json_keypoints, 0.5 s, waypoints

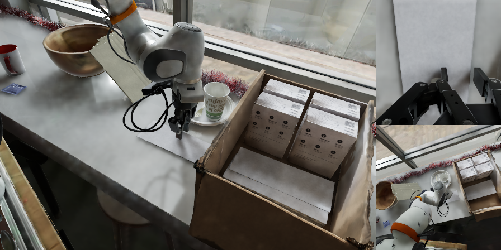R 544 -101 20, -7 -2 -100, 96 28 -7, 40. Camera 134 -542 603, 52 53 -68, 73 -69 2
{"arm": {"points": [552.9, -99.1, 139.3, 515.6, -109.3, 21.9, 572.6, -92.5, 17.4]}}

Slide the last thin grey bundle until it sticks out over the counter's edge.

{"arm": {"points": [547.4, -102.8, 131.1, 512.0, -112.3, 12.9, 569.7, -95.3, 9.6]}}
